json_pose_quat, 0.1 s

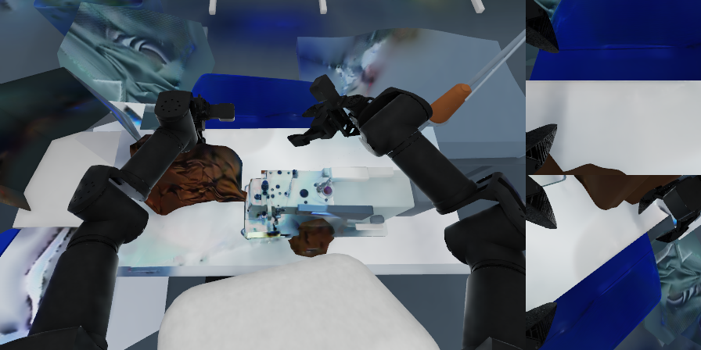R 599 -75 153, 33 57 -75, 86 -50 0, 91. L 648 239 46, 28 1 -96, -96 -3 -28, 87. Camera 158 13 867, 36 1 -93, 3 -100 0
{"right": {"position": [0.599, -0.075, 0.153], "rotation": [0.174, -0.811, -0.467, -0.305], "gripper": 0.091}, "left": {"position": [0.648, 0.239, 0.046], "rotation": [0.102, -0.711, 0.689, -0.096], "gripper": 0.087}}

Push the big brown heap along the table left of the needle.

{"left": {"position": [0.634, 0.240, 0.028], "rotation": [0.085, -0.714, 0.691, -0.077], "gripper": 0.088}}
